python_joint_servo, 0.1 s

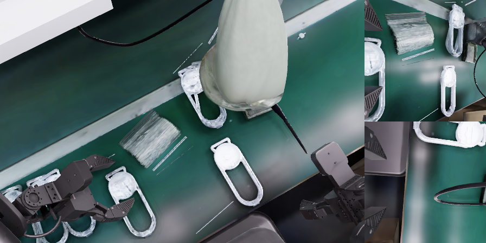R joints 73 -33 -43 -159 -92 68 -44, 103 -320 50, 20 -1 -98, 8 -100 2, 81. L joints -86 58 -118 -113 49 14 -25, 345 53 48, 1 -67 -74, -100 0 -1, 91. Camera 146 11 1051, 25 -14 -96, -49 -87 0
right.servo_j([1.275, -0.568, -0.758, -2.781, -1.604, 1.181, -0.760])
right.gripper.move(0.081)
left.servo_j([-1.501, 1.018, -2.060, -1.978, 0.859, 0.241, -0.436])
left.gripper.move(0.091)

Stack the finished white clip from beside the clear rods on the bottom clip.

right.gripper.move(0.082)
left.servo_j([-1.462, 0.989, -2.067, -1.915, 0.842, 0.196, -0.435])
